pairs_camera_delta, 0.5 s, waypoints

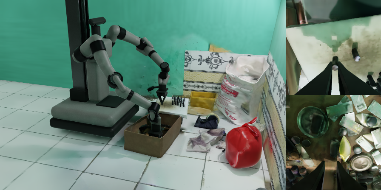R 82 303 1768, 1 94 33, 42 -30 85, 17. L 140 48 2051, 0 94 35, 34 -33 88, 8. Camera 918, 0 -94 -34

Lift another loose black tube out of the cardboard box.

R: position x=-3 y=+4 z=+9 rotation rx=+0.2 ry=-0.2 rz=+0.1 grip=-1 | L: position x=+0 y=+7 z=+2 rotation rx=-0.2 ry=+0.0 rz=+0.1 grip=-4
